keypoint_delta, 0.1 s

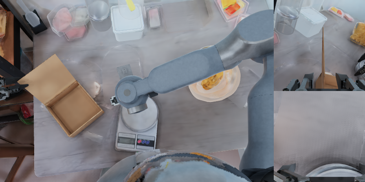R -30 916 239, -6 98 20, 95 0 30, 103. L -381 740 244, 77 49 41, 61 -37 -70, 37. Camera 929, 0 96 28, 100 0 0

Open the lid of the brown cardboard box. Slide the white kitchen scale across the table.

R481499504501500513507500489 L486490494502498498497501504
